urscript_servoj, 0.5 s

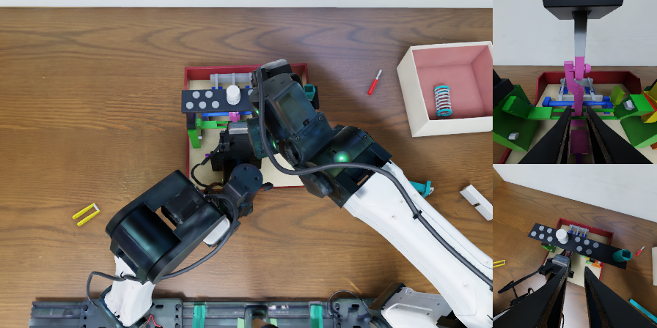R joints 43 84 83 -47 15 18, 325 -11 276, 65 24 -72, 35 -94 0, 24. L joints -45 117 34 69 -47 -10, 384 47 91, 99 5 -16, 5 -100 0, 21. Camera 24 27 900, 32 0 -95, 0 -100 0
servoj([0.7562, 1.4729, 1.4551, -0.8246, 0.2609, 0.3077]) # right
rq_move(188) # right
servoj([-0.7941, 2.0430, 0.5979, 1.2105, -0.8143, -0.1768]) # left
rq_move(197) # left

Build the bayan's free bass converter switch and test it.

rq_move(189) # right
servoj([-0.8382, 2.0099, 0.5498, 1.2205, -0.8569, -0.1817]) # left
rq_move(195) # left
